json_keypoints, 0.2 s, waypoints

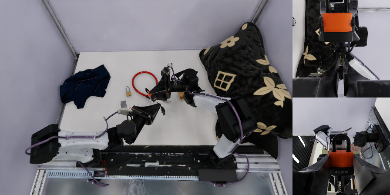R 263 14 258, -5 100 -1, -1 -1 -100, 42. L 196 -9 263, 89 -46 -1, 1 -1 100, 7. Camera -163 2 965, 50 5 -87, 2 -100 -4
{"right": {"points": [269.2, -106.2, 259.0, 263.2, 13.9, 288.9, 262.7, 13.3, 226.8]}, "left": {"points": [89.0, 45.9, 264.3, 195.9, -9.0, 276.2, 195.6, -8.8, 249.6]}}

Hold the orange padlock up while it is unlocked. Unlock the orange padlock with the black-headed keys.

{"right": {"points": [269.2, -106.2, 259.0, 263.1, 13.7, 267.8, 262.9, 13.5, 247.8]}, "left": {"points": [89.5, 45.5, 262.6, 196.6, -9.0, 270.6, 196.4, -8.7, 250.6]}}
